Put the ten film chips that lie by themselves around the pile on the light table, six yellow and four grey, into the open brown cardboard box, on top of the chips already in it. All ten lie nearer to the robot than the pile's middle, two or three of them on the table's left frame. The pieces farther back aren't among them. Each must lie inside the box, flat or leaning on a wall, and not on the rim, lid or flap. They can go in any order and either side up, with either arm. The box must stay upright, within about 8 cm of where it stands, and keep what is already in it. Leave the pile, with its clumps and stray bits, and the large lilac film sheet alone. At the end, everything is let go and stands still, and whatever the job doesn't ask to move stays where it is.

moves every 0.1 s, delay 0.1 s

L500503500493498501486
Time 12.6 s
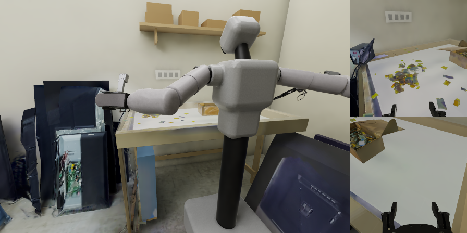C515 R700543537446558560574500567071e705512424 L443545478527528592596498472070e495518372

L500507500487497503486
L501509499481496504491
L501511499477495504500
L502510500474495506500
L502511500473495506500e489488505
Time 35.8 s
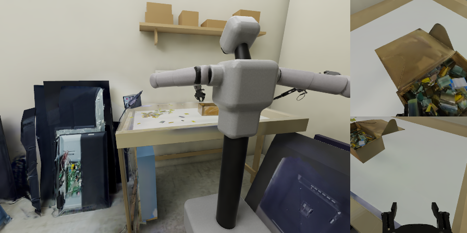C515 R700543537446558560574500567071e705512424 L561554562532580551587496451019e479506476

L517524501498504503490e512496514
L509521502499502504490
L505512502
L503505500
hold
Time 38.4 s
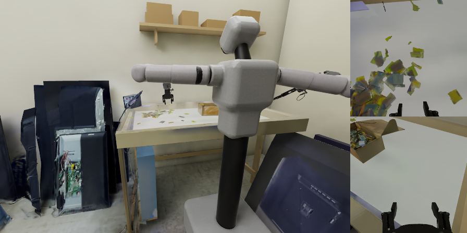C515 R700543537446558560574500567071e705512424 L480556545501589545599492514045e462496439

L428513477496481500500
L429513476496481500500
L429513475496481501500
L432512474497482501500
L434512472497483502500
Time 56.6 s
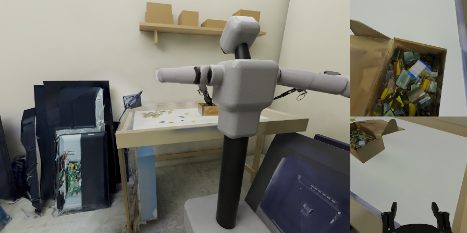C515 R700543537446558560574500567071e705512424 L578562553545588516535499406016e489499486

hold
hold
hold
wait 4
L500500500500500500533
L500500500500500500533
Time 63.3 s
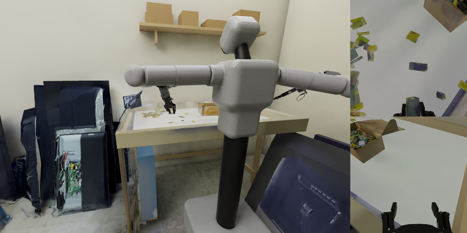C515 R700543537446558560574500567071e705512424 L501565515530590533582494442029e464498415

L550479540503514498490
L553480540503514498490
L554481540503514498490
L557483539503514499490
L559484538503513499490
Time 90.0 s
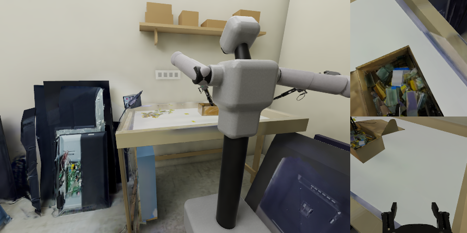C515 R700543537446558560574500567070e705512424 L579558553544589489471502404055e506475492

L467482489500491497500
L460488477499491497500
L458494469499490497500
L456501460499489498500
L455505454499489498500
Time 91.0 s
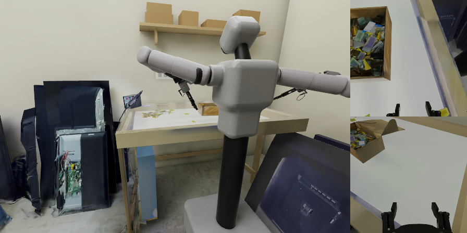C515 R700543537446558560574500567070e705512424 L538561514548587505511500401055e467480443

L479514453500489500500
L484511462500490500500
L490508470500492500500
L496504485500496500500
L502500495
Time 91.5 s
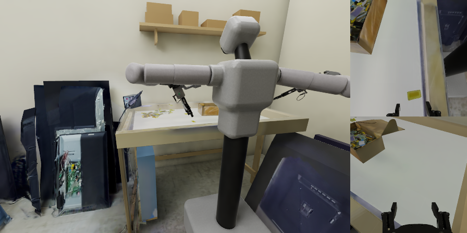C515 R700543537446558560574500567070e705512424 L530567497545588512526499403055e463497417

hold
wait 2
L504507500500499500500
L508515501500498500500
L510520499499498500500
L510521499
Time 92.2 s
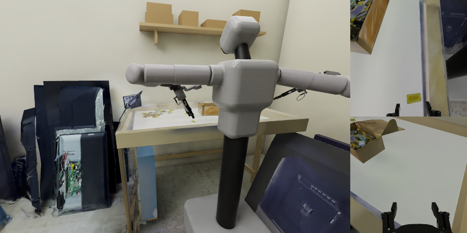C515 R700543537446558560574500567070e705512424 L532571498545588514529500404055e463497418

L509517499
L507514499499500500500e499502508
L504510499e499506504
L503508499
L501505500
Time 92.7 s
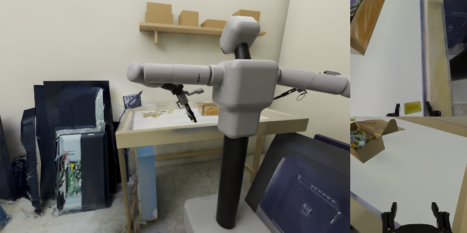C515 R700543537446558560574500567070e705512424 L535578498545588513529499404055e462496422

hold
hold
hold
L500502500500499500494
L500503500500499500494
L500503499500500500488
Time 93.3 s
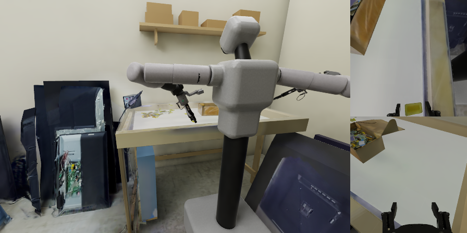C515 R700543537446558560574500567070e705512424 L536578498546588514530500404051e462496423

L499503498500500500488
L499500498500500500488
L499498499499500501488
L499498499499500501488
L500499500500500500488
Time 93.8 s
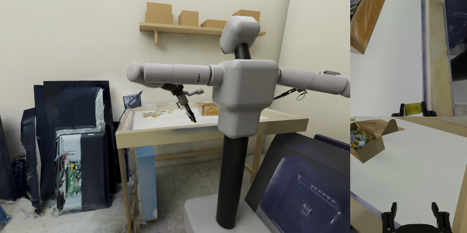C515 R700543537446558560574500567070e705512424 L535578498545588513529499404036e462496422

L500499501501500500494
L500499501501500500494
L500499501500500500494
L500499501500500500504
hold
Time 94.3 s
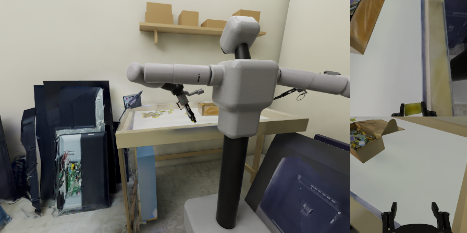C515 R700543537446558560574500567070e705512424 L535577498545588513529499404036e462495424

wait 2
L506490508500502499490
L511479516499503497490
L519472527500504497490
L525469534501505498490
L532468541502505498490
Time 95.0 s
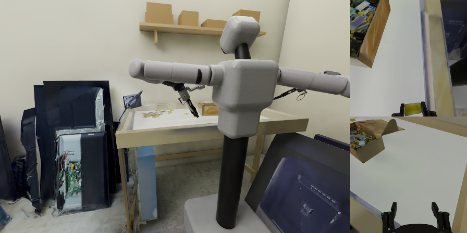C515 R700543537446558560574500567070e705512424 L543567507550586510524496403036e464490437

L537468545502504498490
L542472547502503498490
L546476549501502498490
L548484551501501498490
L549489553502500498490e536502557
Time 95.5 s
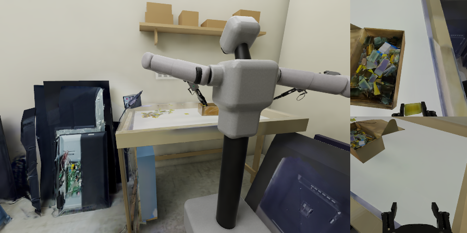C515 R700543537446558560574500567070e705512424 L565553532555583510521498402036e475482465

L549500550501499499490e539510553
L551507548501498498490
L547516541500497499490
L543520536500497499490
L535521526500498500490
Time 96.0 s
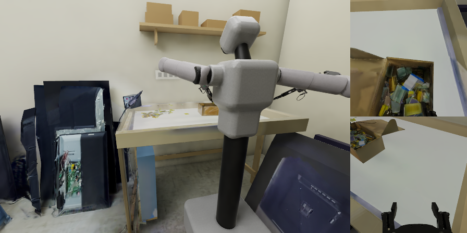C515 R700543537446558560574500567070e705512424 L589556556556582514525500403036e493485488

L529520520500498500490
L516512510
L506505502
hold
hold
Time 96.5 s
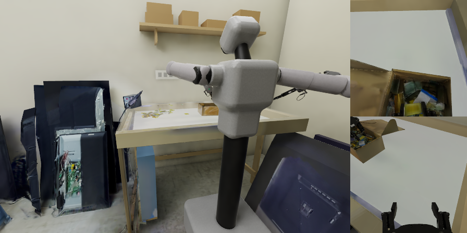C515 R700543537446558560574500567070e705512424 L596561561555582515527500404036e502489494

hold
L501500500500500500520
L501500500500500500520
L487495498499499501514
L472489496
L455485497499498503500
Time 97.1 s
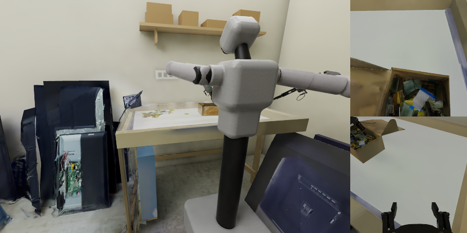C515 R700543537446558560574500567070e705512424 L591559560555582515527499404055e498487491

L446485497499497504500
L438487496499496505500
L433490494499495505500
L431497493499494505500
L430502491499494505500
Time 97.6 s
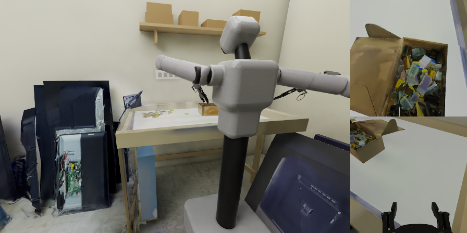C515 R700543537446558560574500567070e705512424 L560554557547587517534500406055e485482479

L434510490498494506500
L438516490497494506500
L446521489497494505500e482509479
L451522489498494504500e484511480
L463521489497496503500
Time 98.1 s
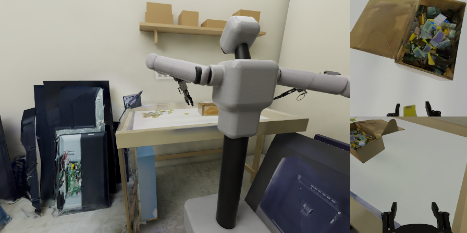C515 R700543537446558560574500567070e705512424 L530562552537591518543500410055e475482468

L470519490497497503500
L484511495
L494504497
hold
hold
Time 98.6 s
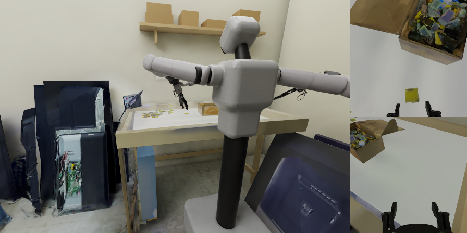C515 R700543537446558560574500567070e705512424 L523567550534593517546499411055e472484465

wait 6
L503508502500499500500
L506516503500498500500
L508521503
L508522504500498500500
L507518504
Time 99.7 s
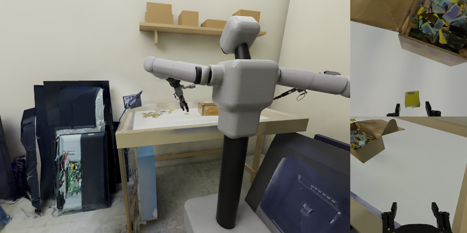C515 R700543537446558560574500567070e705512424 L525574551533592518548500412055e473486467

L506514501
L505509502
L504507502
L503503502
L502501502
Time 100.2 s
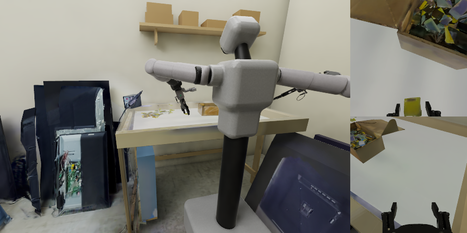C515 R700543537446558560574500567070e705512424 L526578552533593518548500412055e474489469

hold
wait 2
L501502500500500500494
L500504500500500500494
L500503499500500500488
L499503499499500500488
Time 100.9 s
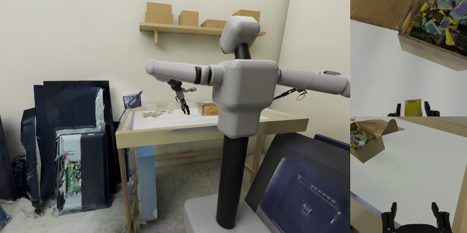C515 R700543537446558560574500567070e705512424 L527578552534592519548500412047e474489469

L499502499499500500488
L499501498499500500488
L499501497499500501488
L499501497499500501488
L500501498500500500494
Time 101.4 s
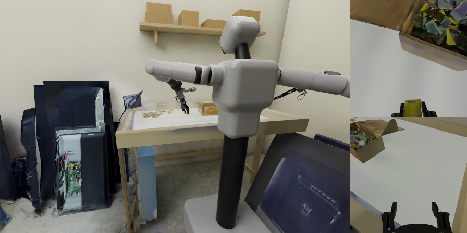C515 R700543537446558560574500567070e705512424 L527578552534592518549500413037e474489469

L500501499500500500494
L500501498500500500494
L500501499500500500504
hold
hold
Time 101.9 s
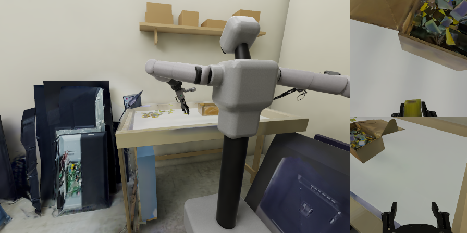C515 R700543537446558560574500567070e705512424 L527578552534592519549500413037e475488470

L508489502500500499490
L517476505
L529461512502501498490
L535454515503502498490
L540454515504503498490
L543456516504503497490
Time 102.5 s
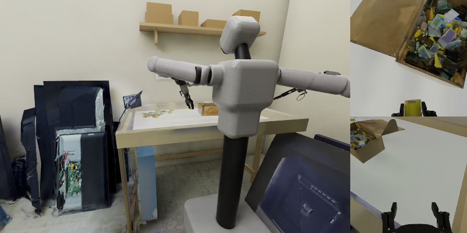C515 R700543537446558560574500567070e705512424 L541563555537591518547498412037e479484474

L544465515504502497490
L545473514503502498490
L544490511502503498490
L541502510502503498490
L532516506
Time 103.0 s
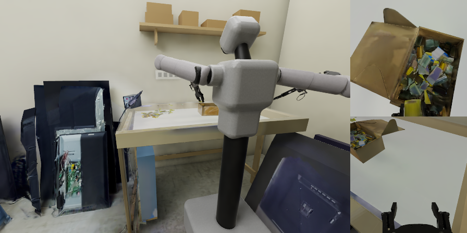C515 R700543537446558560574500567070e705512424 L562555561541589519543499410037e487482482

L525522505
L513514503
L505503502
L501496504
L501496503
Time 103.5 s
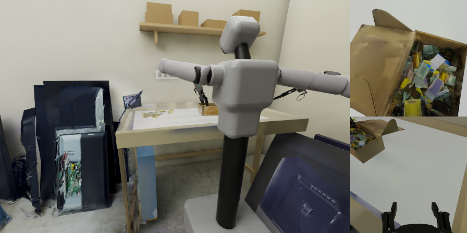C515 R700543537446558560574500567070e705512424 L568561561541589518543499410037e491486486

L502496503
L502496503
L501498502
L500499501
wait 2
L500499501500500500520
